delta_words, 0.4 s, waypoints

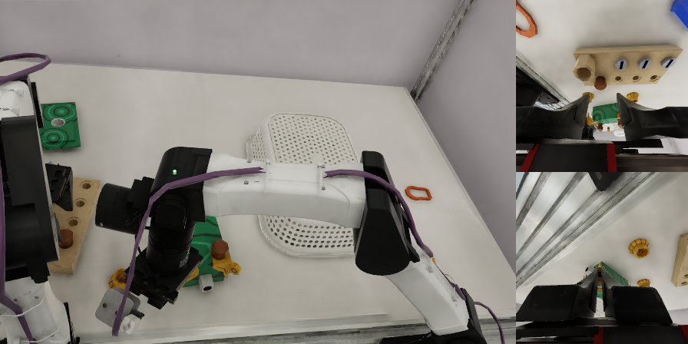R -8 663 373, -5 99 -15, -88 3 47, 8. L -207 650 462, -1 100 1, 1 -1 100, 58. Camera 731, 14 71 69, 98 -19 0

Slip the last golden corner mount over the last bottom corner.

R left 1 up 6 tipleft 1 close 8 L right 2 near 3 tipnear 1 tipright 1 open 1
